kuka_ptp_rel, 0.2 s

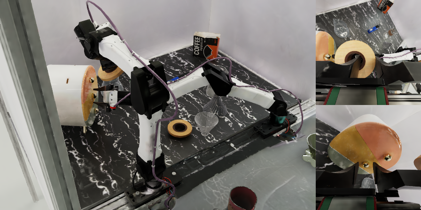R joints 60 157 127 31 5 -60, 411 318 151, 57 82 3, 40 -31 86, 47. L joints 7 89 95 -59 50 17, 350 224 302, 48 -71 -52, -59 -70 41, 44. Camera -616 690 938, 66 -43 -62, -54 -84 0

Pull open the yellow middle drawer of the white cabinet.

R: PTP_REL {A1 -0.02, A2 1.37, A3 2.49, A4 -0.92, A5 -0.14, A6 -0.04}
R: GRIP(46.9)
L: PTP_REL {A1 0.00, A2 0.00, A3 0.00, A4 0.00, A5 0.00, A6 -0.08}
L: GRIP(0.0)
